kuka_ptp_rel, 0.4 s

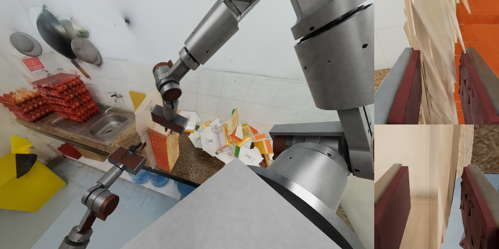R joints 48 101 -55 -99 123 38 134, 457 -217 497, 38 -9 -92, -79 -55 -27, 23. L joints -99 -96 144 -99 -5 28 10, 535 -80 400, 56 -82 -16, -83 -54 -15, 16. Torso joints 329. Base. Head -36 43. Camera 49 -36 951, 59 -43 -68, -58 -81 1

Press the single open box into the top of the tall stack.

R: PTP_REL {A1 0.00, A2 0.54, A3 -0.11, A4 0.01, A5 -0.21, A6 -0.10, A7 0.61}
R: GRIP(0.6)
L: GRIP(14.3)
